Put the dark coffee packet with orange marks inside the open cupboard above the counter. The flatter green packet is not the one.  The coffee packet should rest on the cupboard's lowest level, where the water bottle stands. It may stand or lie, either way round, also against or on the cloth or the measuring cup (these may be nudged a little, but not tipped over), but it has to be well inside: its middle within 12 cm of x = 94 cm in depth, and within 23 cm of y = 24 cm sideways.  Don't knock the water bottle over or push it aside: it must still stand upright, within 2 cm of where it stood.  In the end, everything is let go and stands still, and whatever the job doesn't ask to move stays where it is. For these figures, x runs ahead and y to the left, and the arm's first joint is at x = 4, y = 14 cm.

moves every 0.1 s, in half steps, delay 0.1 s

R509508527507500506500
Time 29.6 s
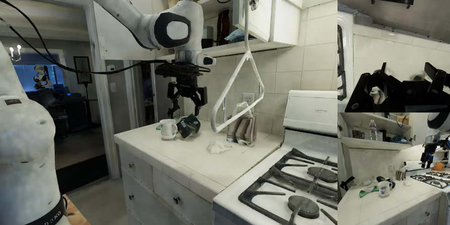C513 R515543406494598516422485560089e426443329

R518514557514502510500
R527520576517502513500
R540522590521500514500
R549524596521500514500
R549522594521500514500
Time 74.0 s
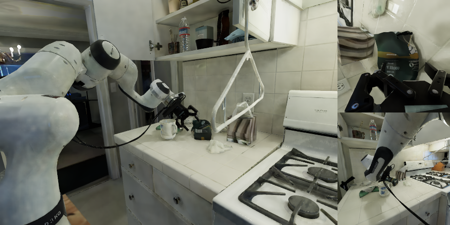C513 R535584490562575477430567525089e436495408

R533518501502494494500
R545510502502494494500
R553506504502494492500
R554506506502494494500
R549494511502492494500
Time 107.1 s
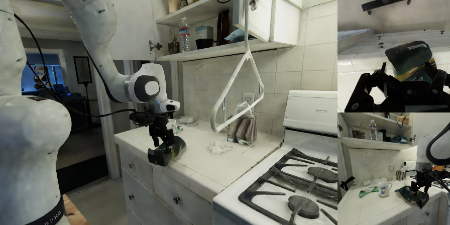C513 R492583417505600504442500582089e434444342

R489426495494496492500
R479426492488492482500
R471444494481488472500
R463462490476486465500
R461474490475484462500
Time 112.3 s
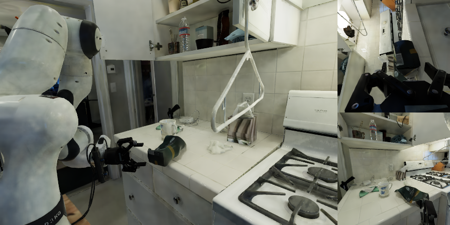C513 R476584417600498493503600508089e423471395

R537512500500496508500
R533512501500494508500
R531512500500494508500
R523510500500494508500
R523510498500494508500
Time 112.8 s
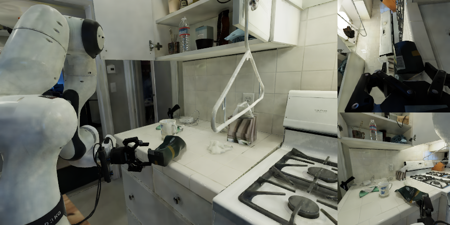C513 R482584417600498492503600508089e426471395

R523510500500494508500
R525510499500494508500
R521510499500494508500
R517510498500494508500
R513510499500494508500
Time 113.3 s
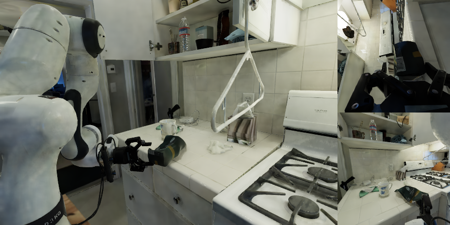C513 R484584416600498492503600507089e427470395

R511510499500494508500
R511512499500494508460
R509508498500494506460
R507504498501496504460
R502500499501498502460
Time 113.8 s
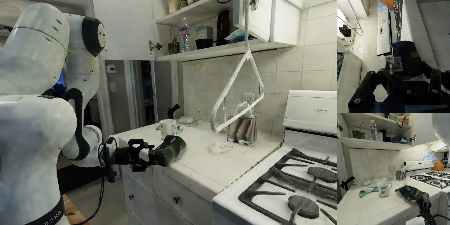C513 R485586416600501494500600507066e428469394

R500500500502500501460
R498500501502500501460
R498500501501500498460
R498500501501500498460
hold
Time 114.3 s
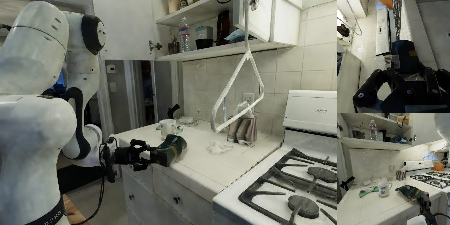C513 R486586416600502495499600507056e428468393

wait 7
R498480499
R496460499
R497442495502500501490
R498426493
R502412484510502515490
R508404479519504528490
R514402473526506540490
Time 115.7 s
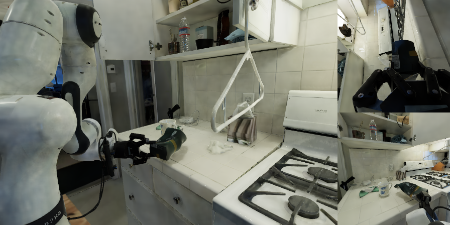C513 R485578418600503496498599512056e427462385

R519396468529506547490
R515418467522504535490
R506442469513502522490
R500474471505500514490
R496498476499500510490
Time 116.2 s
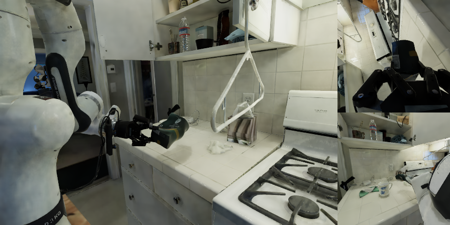C513 R488563416598522496480594527056e425446359

R496506482498502508490
R499506487496502507490
R500502492496502505490
R501498496
R501496498
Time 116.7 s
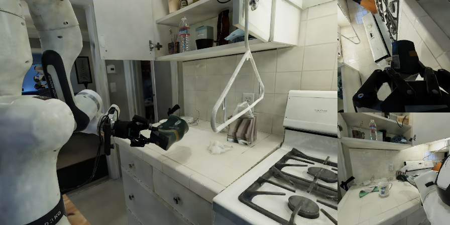C513 R488564414597525495477594526056e424445355

R499496498
hold
hold
hold
hold
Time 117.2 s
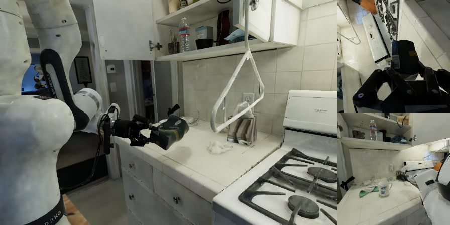C513 R488564414597525495477594526056e424445352

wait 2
R522466510508502508490
R544430520514502516490
R564394530520502524490
R576368533524502527490
R574358533524502525490
R569358529524500525490
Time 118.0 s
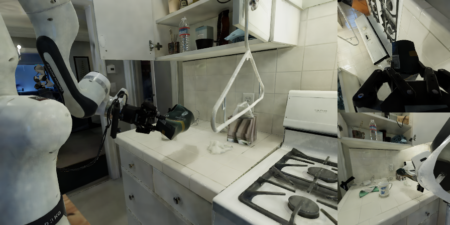C513 R496551418593537496467588535056e422443337

R559364526522500525490
R553368525520500524490
R546368523522502527490
R540366521521502529490
R534364520522502527490
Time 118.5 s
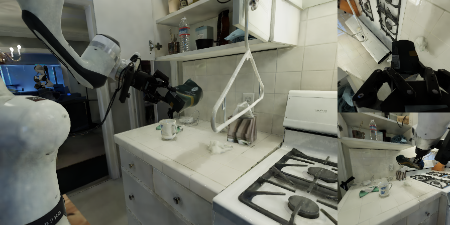C513 R506525421586552501454575548056e417444316

R531362517520500526490
R525362515518500524490
R523364515517500523490
R521364516517500523490
R519366513514502525490
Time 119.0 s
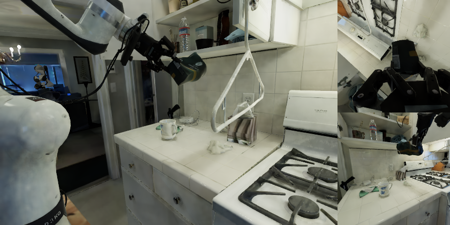C513 R510497422577564510444559557056e415447306

R520366512512504524490
R522366512512504526490
R523366515512504526490
R525368515512504526490
R526368519510504525490
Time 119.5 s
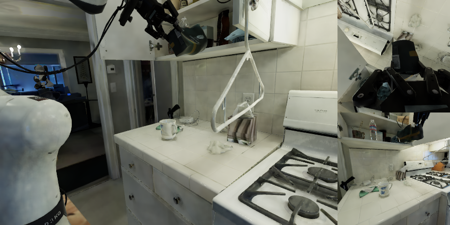C513 R512470422567572519436543564056e417448304

R529370524510504525490
R526412528503504519490
R523454529498504514490
R519490528494504509490
R516508525492504508490
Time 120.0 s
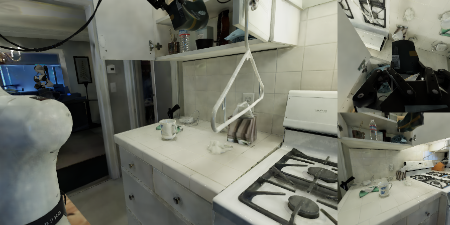C513 R514450422560576525433531567056e420446308

R515512521492504506490
R514508516494504507490
R513504514495504505490
R509500511
R505498505
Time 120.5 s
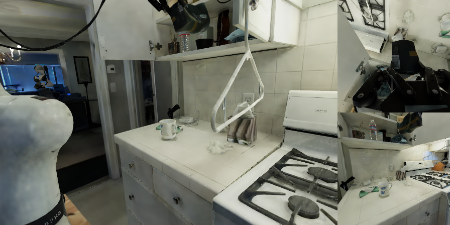C513 R515451424558579522433531567056e422445312

hold
hold
R497500495
R497502495
R497502497
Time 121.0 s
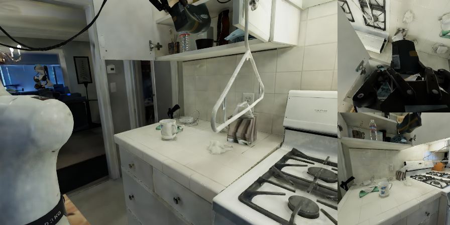C513 R516451425558579521433531568056e423445314

R497502497
R497502497
R497502497
R497502497
R497504497
R497504497
R499506498
R498506499
R498504499
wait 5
R520500524
R541500548
R560500570
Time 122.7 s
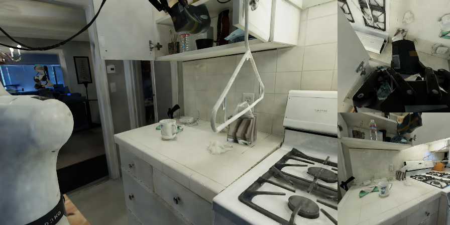C513 R516451425557579521433531567056e423445315

R561496566
R571492575
R576488581499498496490
R582484587
R572484571
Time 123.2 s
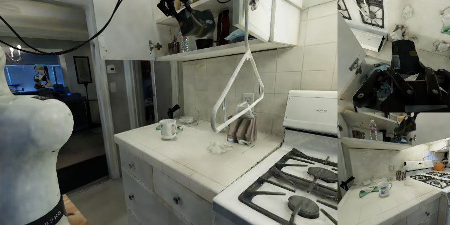C513 R524454435557579521433530568056e427443325

R575484574497498495490
R579484577495498495490
R585484585495498495490
R576484572497498495490
R579486575497498495490
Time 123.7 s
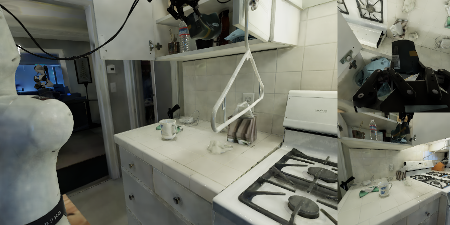C513 R533454446557580520433531568056e432443339

R583484576497498495490
R590482582497498495490
R579484569495498495490
R579490569495498495490
R574494564493500494490
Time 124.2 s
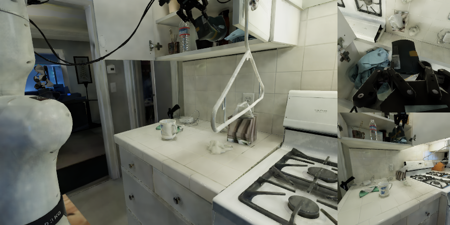C513 R543454458557579521433531568056e438447355

R569496558493500494490
R561496552493500494490
R553500543493500496490
R545502533495500496490
R539504525495498496490
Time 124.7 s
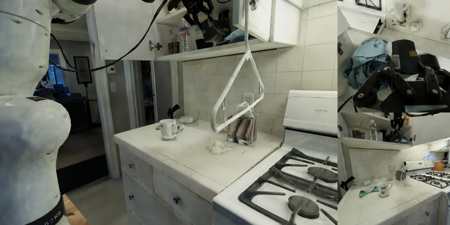C513 R551455467558579520433532568056e445453368

R535504518
R531504515
R530504512
R528506512
R528506512
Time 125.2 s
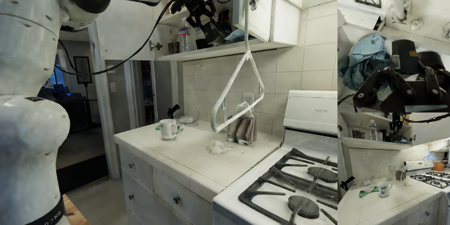C513 R554457470558579520434532567056e448457372

R523504508
R519500505
R517498505
R516498502
R516498502
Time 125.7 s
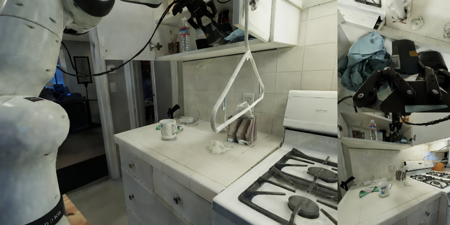C513 R556458471559579520434533568056e449458374

R514498502
R514496502
R510494503
R506492502
R502492501
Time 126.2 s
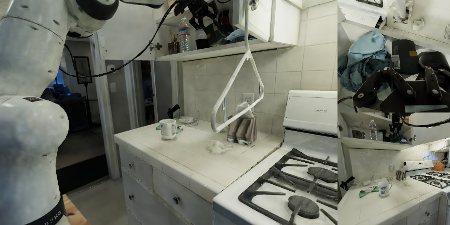C513 R558458472559579519433534566056e451460376

R498494499
R498496499
hold
hold
hold
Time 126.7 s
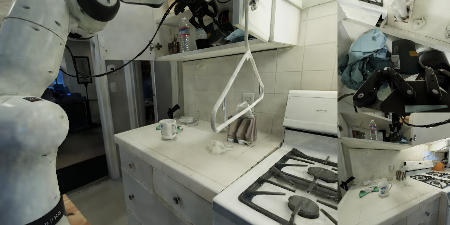C513 R558457472559578519433534566056e451461376

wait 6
R499502498500502500519
R499502498500502500519
R499502498500502500519
R498502499500502500513
hold
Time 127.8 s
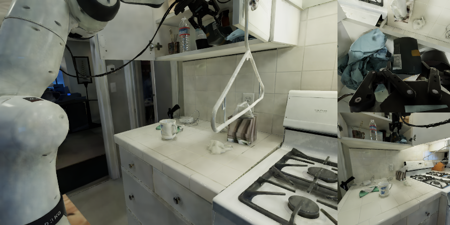C513 R558457472559578519433534566073e451461376

hold
hold
hold
hold
hold
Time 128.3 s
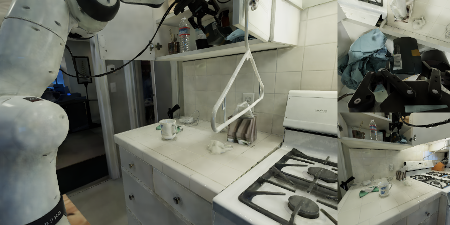C513 R558457472559578519434534566075e451461377

hold
hold
R499498496
R495494495
R484476491
R470460488
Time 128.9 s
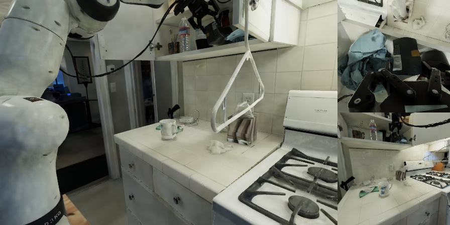C513 R557458472559578519434534567075e450460376

R442436468500500500514
R420414449500500500514
R405400437500500500512
R397400429
R427434447
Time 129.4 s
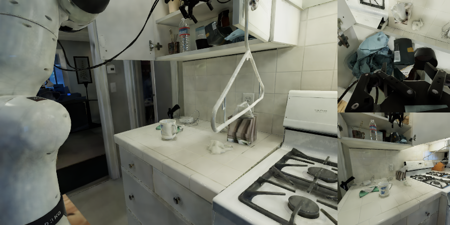C513 R546444466560578518434535567089e446456372

R459470468
R487498486
R501512498
R501512502
R501504502
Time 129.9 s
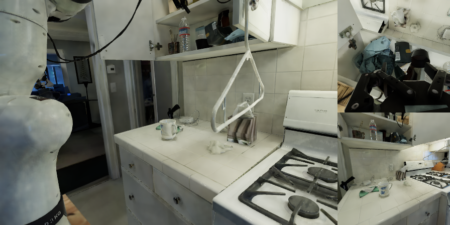C513 R539438460559579518434534567089e442452367

R499498504
R497494503
R497494503
R499494504
R499496502
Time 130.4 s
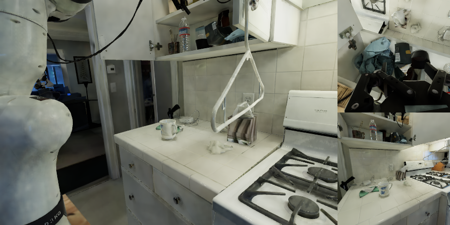C513 R539439460559579518434534567089e442452367

R501496502
hold
hold
hold
hold
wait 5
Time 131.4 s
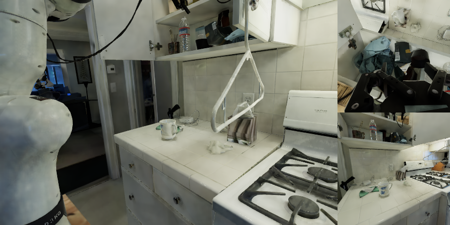C513 R539438460559578518434534567089e442452366

hold
hold
hold
hold
hold
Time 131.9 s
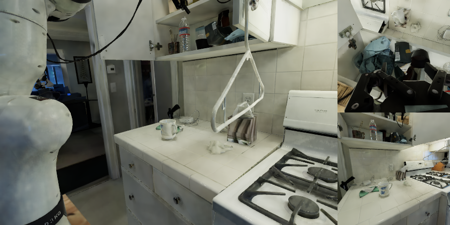C513 R539438460559578518434534567089e442452366

done
